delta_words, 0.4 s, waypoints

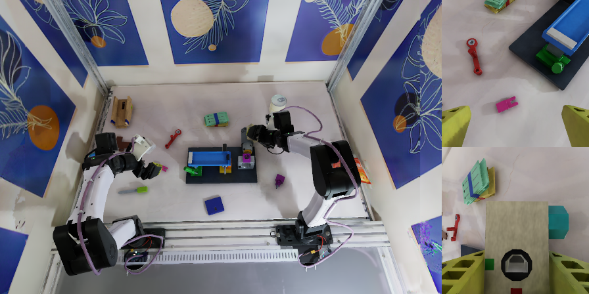R 122 883 570, -57 67 48, 74 67 -6, 46. L -272 806 424, 54 69 48, 67 -1 -74, 85. Camera 949, -2 86 51, 100 2 0

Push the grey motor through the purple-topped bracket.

R left 12 up 12 near 2 tipaway 3 ccw 1 tipleft 3 close 45 L right 0 tipaway 0 open 1
